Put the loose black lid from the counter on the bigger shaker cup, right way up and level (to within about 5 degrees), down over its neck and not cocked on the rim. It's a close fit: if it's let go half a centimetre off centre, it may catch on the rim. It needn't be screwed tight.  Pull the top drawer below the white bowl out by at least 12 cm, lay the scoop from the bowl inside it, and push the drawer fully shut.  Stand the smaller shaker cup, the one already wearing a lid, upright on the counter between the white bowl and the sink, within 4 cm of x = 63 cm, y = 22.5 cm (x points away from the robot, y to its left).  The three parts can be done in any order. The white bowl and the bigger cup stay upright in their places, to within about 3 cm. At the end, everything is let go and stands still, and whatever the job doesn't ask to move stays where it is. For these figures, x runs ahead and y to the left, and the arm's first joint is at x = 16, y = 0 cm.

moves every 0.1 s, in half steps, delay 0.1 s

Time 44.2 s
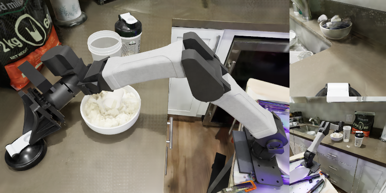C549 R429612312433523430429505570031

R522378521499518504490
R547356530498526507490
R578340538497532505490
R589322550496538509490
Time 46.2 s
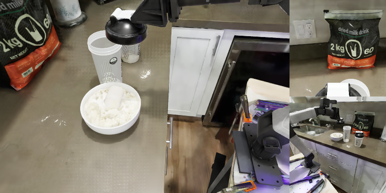C549 R498552354406519529530502595031

R548514517498516490490
R535514510498512490490
R530512503498508492490
R529508501499506494490
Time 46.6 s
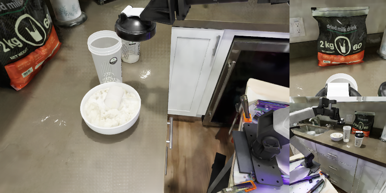C549 R502553356409521536537502593031

R527506500499504496490
R526506498
R522504499
R516504500
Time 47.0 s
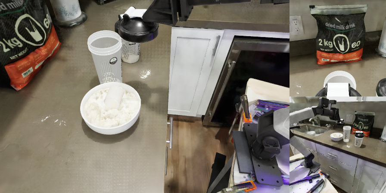C549 R504554356410522537538502592031

R509504502
R503506503
R498506500
hold
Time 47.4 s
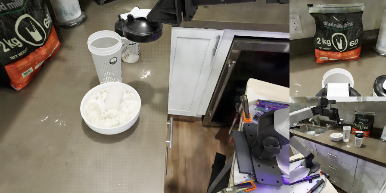C549 R506554356410523538539501592031

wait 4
R477492508
R459488516501500504490
R427484529
R404476538503500505490
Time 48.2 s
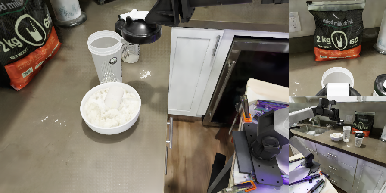C549 R503556357411526538539501592031

R392462545505500513490
R390452546506500517490
R401460541509500518490
R410468535509498518490
